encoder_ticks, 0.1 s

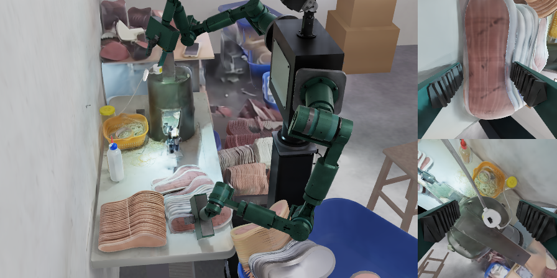R joints -38 52 93 -112 45 142 -12, 483 -420 413, 33 1 -94, 60 -77 20, 80. L joints 76 83 -78 -88 -40 73 -35, 368 224 40, 16 -62 -77, 12 -76 64, 65. Camera 461 1560 1330, -9 -82 -56, -99 11 0
1612,2640,3109,776,2556,3663,1915,80,2917,2997,1159,1046,1588,2877,1648,65

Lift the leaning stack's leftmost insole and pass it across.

1615,2644,3105,776,2553,3663,1918,80,2913,3003,1163,1051,1594,2875,1645,62
